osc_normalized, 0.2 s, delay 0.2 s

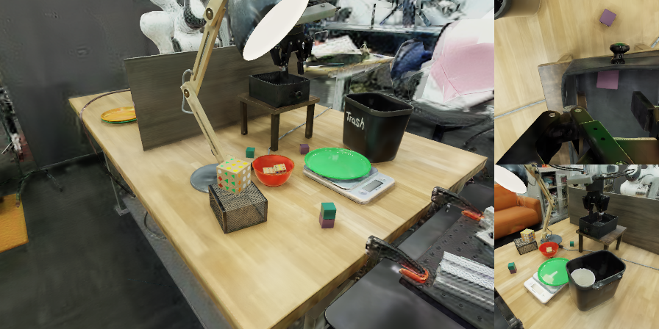R 664 -101 235, -4 -13 -99, 19 97 -14, 49. Camera 29 567 434, 69 -53 -49, -61 -79 -2

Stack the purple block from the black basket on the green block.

[-0.002, 0.002, 0.001, 0.000, 0.000, 0.000, -0.14]
